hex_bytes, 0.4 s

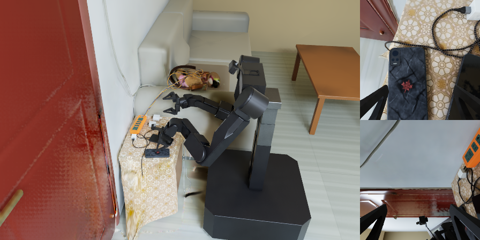R -96 1046 1694, -94 0 -35, 0 100 0, 91. L -128 1183 1478, -57 82 0, -1 0 100, 93. Camera 1239, 0 56 83, 100 0 0

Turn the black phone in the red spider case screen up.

80080080080080080016C80676B7EB8498097B0109
